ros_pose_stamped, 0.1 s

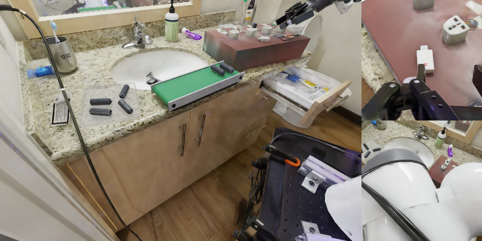R 574 302 153, -25 71 -66, 95 31 -1, 55. Camera -309 314 354, 65 30 -70, 45 -89 4
pose: {position: {x: 0.5738, y: 0.3025, z: 0.1529}, orientation: {x: -0.535, y: -0.736, z: -0.238, w: 0.339}}
gripper: {position: 0.0554}

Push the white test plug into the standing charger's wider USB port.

pose: {position: {x: 0.5578, y: 0.2981, z: 0.1485}, orientation: {x: -0.517, y: -0.746, z: -0.235, w: 0.347}}
gripper: {position: 0.0550}
